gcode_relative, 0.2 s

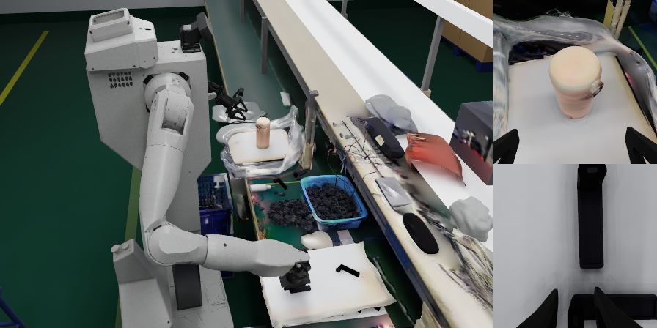R 339 -495 48, 1 37 -93, 100 -4 0, 30. L 397 465 227, 75 -27 -60, -34 -94 -1, 89. Base. Head -5 64. Camera -68 -1538 1329, 19 80 -56, 97 -23 0

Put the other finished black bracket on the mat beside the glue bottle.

T1 G91 G1 X1.8 Y0.7 Z3.0 A0.0 B-0.1 C0.1 S32.6
T2 G91 G1 X0.0 Y0.0 Z0.0 A0.0 B0.0 C0.0 S90.0
